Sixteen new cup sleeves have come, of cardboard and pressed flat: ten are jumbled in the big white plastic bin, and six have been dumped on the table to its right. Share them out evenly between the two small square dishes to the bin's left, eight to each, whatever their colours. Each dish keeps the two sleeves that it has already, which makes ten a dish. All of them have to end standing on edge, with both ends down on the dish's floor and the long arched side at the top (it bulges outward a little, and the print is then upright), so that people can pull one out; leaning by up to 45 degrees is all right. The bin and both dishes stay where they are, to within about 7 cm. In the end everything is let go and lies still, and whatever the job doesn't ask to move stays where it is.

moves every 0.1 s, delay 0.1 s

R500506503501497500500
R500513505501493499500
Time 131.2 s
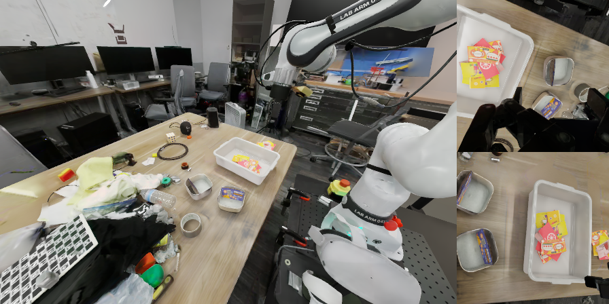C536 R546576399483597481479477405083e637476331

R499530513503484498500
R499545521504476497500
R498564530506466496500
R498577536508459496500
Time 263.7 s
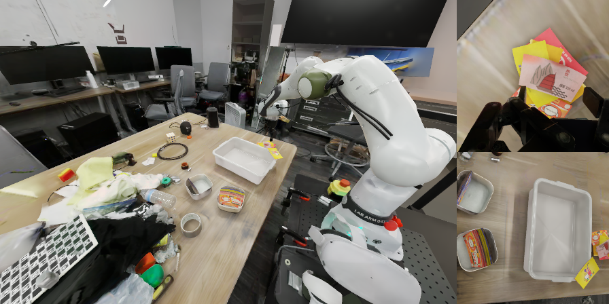C536 R581651500501600499543499410074e592524398

R498508496502425503500
R497510497502426504500e535496510
R496515497502437504500e535502511
R496520498501448504500
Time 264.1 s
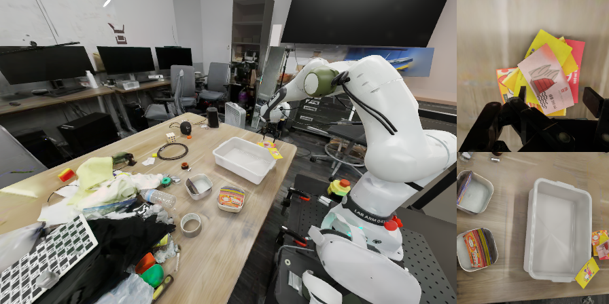C536 R582656499500600499592499461074e599525402

R495523500502465503500
R492525501502477503500
R489519503503486503500e518514509
R488512505503491503500e520511508
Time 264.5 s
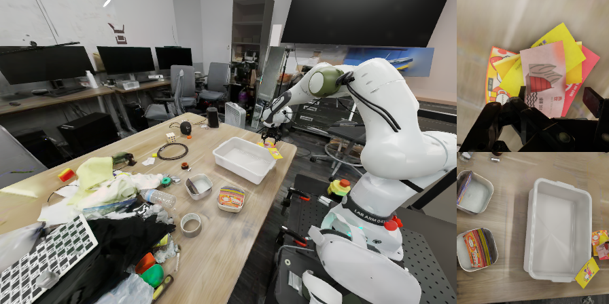C536 R583664497500600498599500489074e606528405

R490504507503495503500
R492499508503498503500
R491497507502499502500
R489498505502499502500
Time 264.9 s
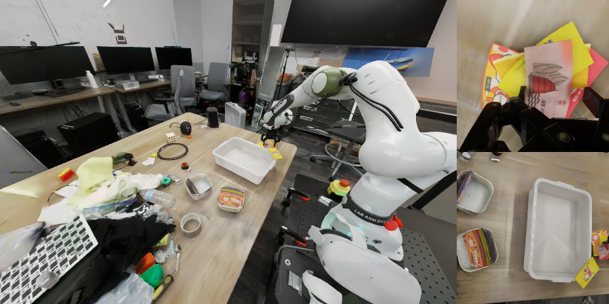C536 R584664498499600498600501491074e609530406

R489499504502499502500
R490499504502498502500
R492499504
R495499503
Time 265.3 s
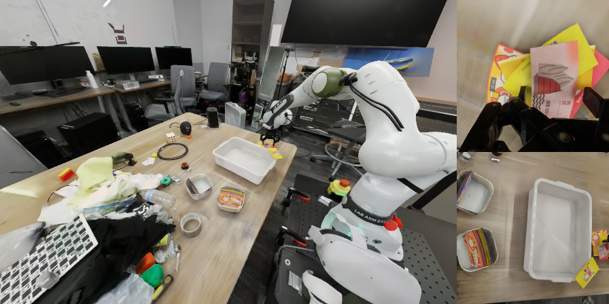C536 R581664498498600499600502492074e609530406

R498499502
hold
hold
hold
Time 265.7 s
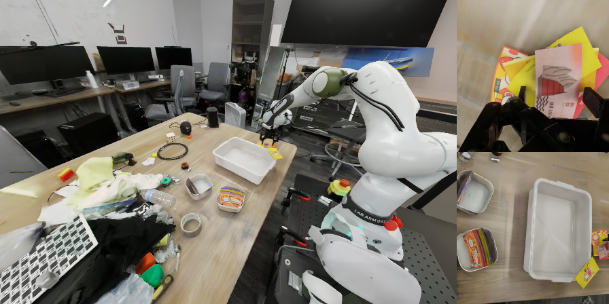C536 R581664499497600500600503492074e610530406

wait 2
R500501499
R500502499
R501502499500500500492
R501502499500500500492e514503503
R501501499500500500485e517503503
R501500499500501500491
R502500499499502500482
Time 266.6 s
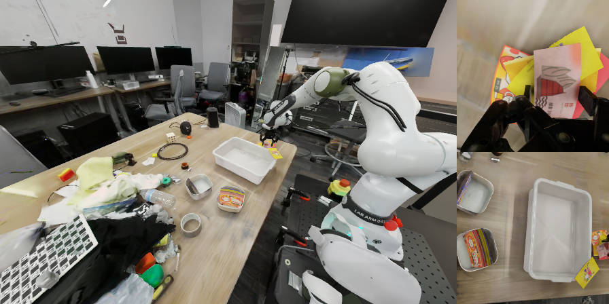C536 R581664499497600501600503493058e613531407

R501501497499501500488
R499498497499501500488e512500501
R498494497499501500488e515498501
R499483495499509500490
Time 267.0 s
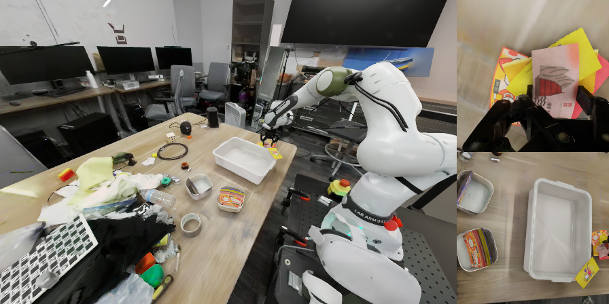C536 R580664499497600501600503492058e615530407

R502472493499516500490
R502457485498531499490
R501444477498544498490
R501435467497557499490
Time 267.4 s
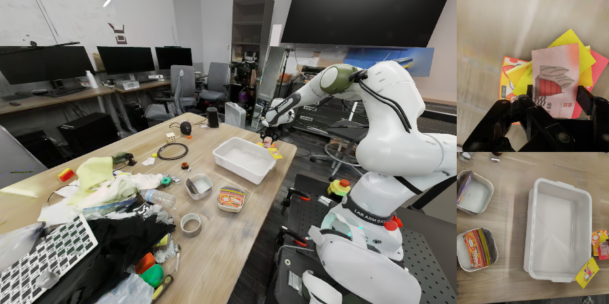C536 R580655499496600503591505459058e615523404

R502431461497566498490
R504434454497570498490
R505439449497573498490
R505453440497574499490
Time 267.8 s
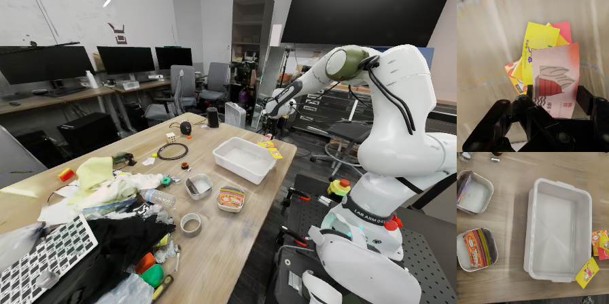C536 R578639491499600503542503409058e610509395

R505464433497574499490
R505477426498575500490
R503484424499575500490
R503488423500575501490
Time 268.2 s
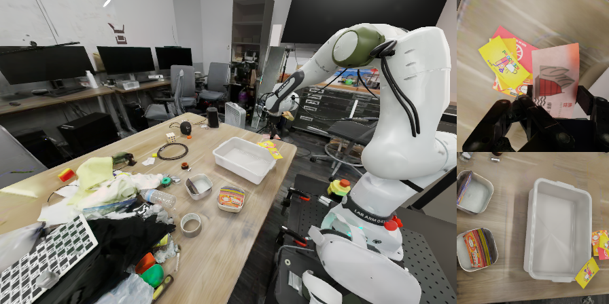C536 R577634474501600500468501405058e605498384

R502489423500575501490
R502490425501573502490
R502491428501571502490
R503497439501559502490
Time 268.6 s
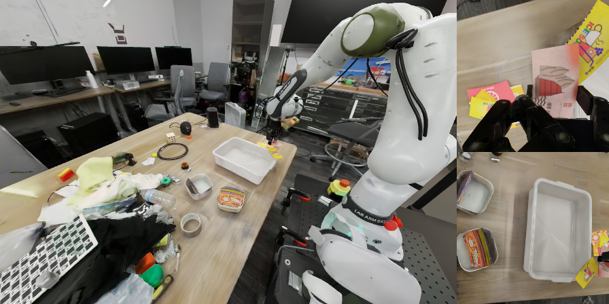C536 R576634457502600499417501445058e602491375

R504503449501548502490
R505508465501531502490
R505512478501519502490
R505509487501511501490
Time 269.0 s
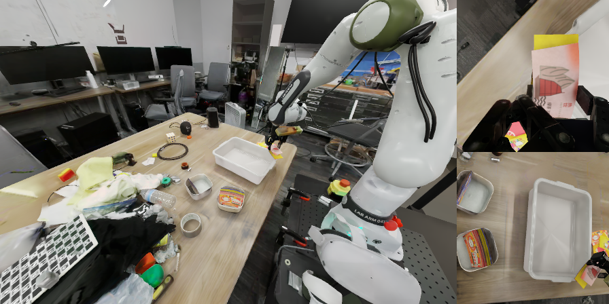C536 R576637446501600499402501479058e600488370

R505507493501506501490
R504504496501504501490
R503502497501503501490
R503500497
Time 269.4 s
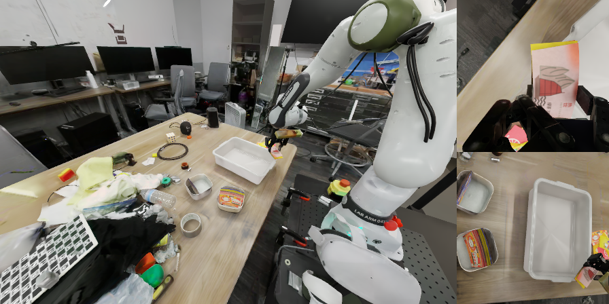C536 R576639445501600500402501483058e600489371

R503499496
R503499496
R503499496
R502498496
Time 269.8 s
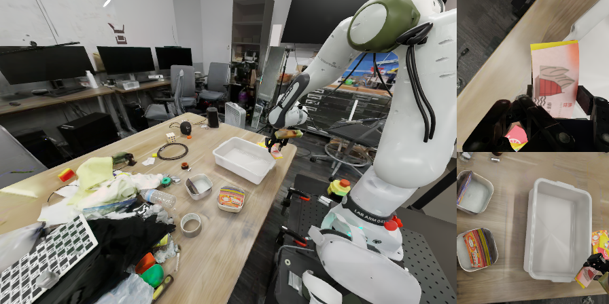C536 R577640445501600500401501484058e600489370

R501498497
R500497498
R500497498
R500497499
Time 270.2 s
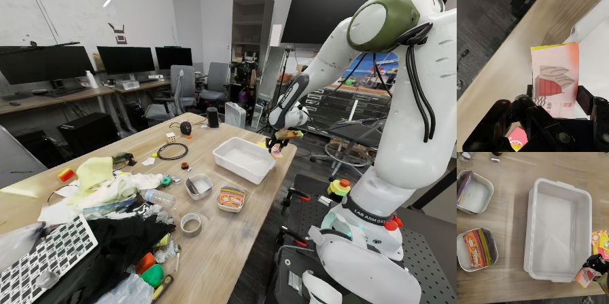C536 R577640444500600500401501485058e599488370

R501497499
R501498499
R500499500
R500500500
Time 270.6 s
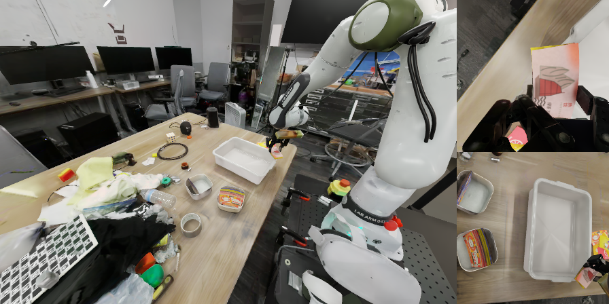C536 R577639444500600501401500485058e600488370

hold
hold
R500500500499499500516
R500500500499500500516
R500496501499500500516
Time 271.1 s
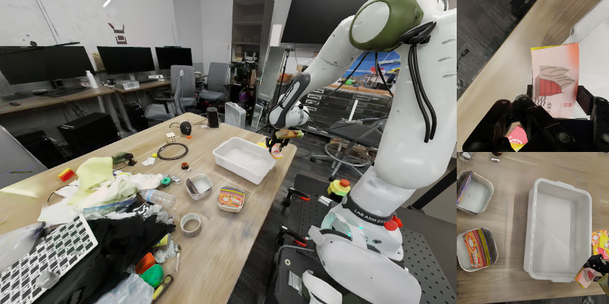C536 R577639444500600501401500485070e600488369

R500492502499501500507
R501486513499506500500
R502482524499511500500
R503482545499521500500
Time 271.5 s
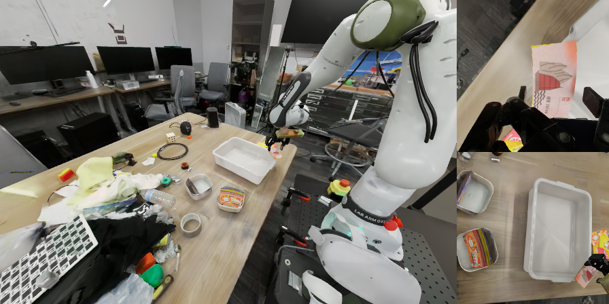C536 R577636446500600501401500488074e600488369

R502484563499528499500
R502491579498535499500
R503501591498540498500
R503512596498542498500
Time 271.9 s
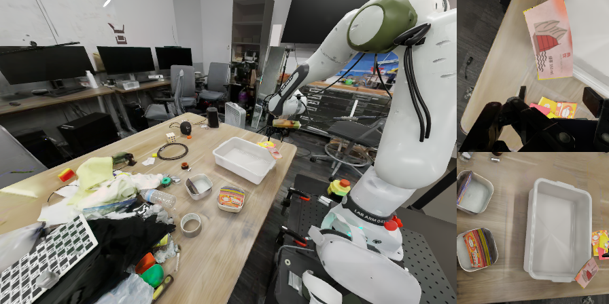C536 R578628464498600501402498519074e599491374

R504520598498542498500
R503532592497541497500
R502541585497540497500
R500549571498536497500
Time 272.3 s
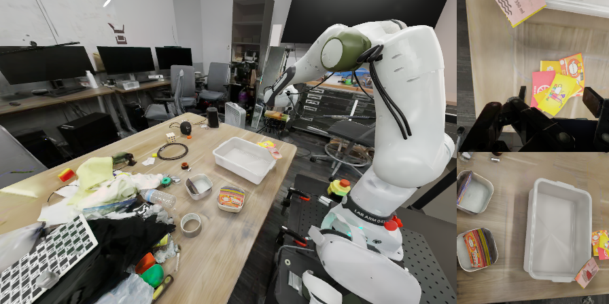C536 R580631489498600501418498557074e595505386

R499554559498532498500
R499548544498524498500
R500538533498518498500
R500525522498511498500
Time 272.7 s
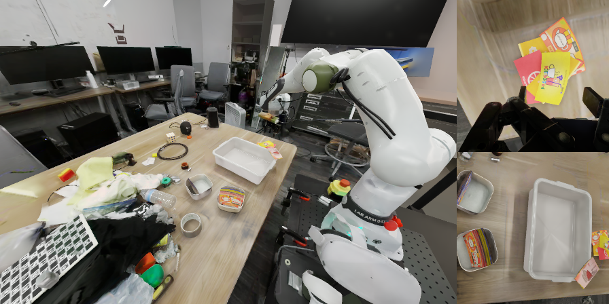C536 R580644502499600501436499577074e592520397

R500514515499507499500
R500508509499505499500
R501506506498504499500
R501507504498504499500
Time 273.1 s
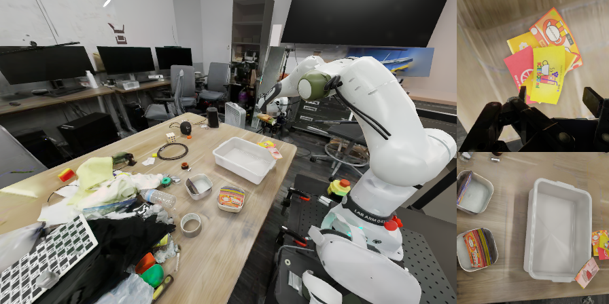C536 R579645504499600501437499578074e591525399

R502508503498504499500
R502508503499503499500
R502506503
R501503502
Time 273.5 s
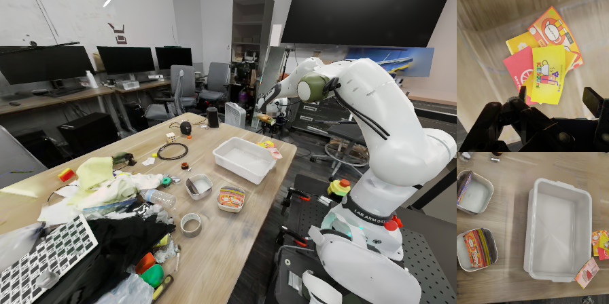C536 R580647505500600500440500580074e591527400

hold
hold
R500498499
R500498499
